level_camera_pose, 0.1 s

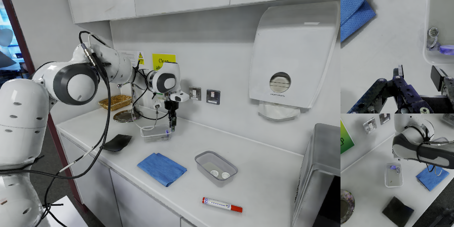R -8 481 853, -2 100 -5, -15 4 99, 48. Camera 574, -2 42 91, 100 4 0
R498620463498600495485504599048

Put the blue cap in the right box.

R496621470501600492484508598048
